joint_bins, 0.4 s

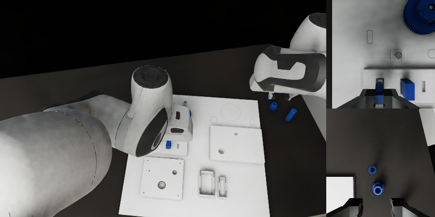R joints -12 18 -5 -120 3 138 41, 557 -420 67, 0 0 -100, -26 -96 0, 32. L joints -15 19 -15 -124 7 142 26, 492 -32 45, -1 0 -100, -27 -96 0, 8. Camera 143 7 765, 53 -9 -85, -18 -98 0

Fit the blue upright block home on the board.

128 131 128 128 129 131 128 108 128 129 128 128 129 129 128 0
